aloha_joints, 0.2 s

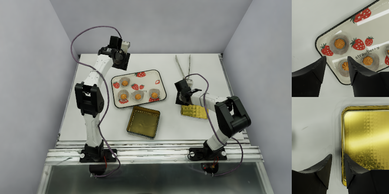R joints 25 95 51 -19 18 33, 325 -191 30, 52 -10 -85, -21 -98 -1, 26. L joints -14 120 117 -53 0 4, 496 185 176, 54 -15 -83, -29 -96 -2, 41. Camera -169 45 952, 50 -1 -86, -1 -100 0
[-0.241, 2.094, 2.039, -0.917, 0.006, 0.064, 0.49, 0.430, 1.654, 0.881, -0.332, 0.319, 0.575, 0.31]

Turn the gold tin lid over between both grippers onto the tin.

[-0.241, 2.094, 2.039, -0.916, 0.006, 0.064, 0.49, 0.419, 1.656, 0.855, -0.303, 0.311, 0.557, 0.31]
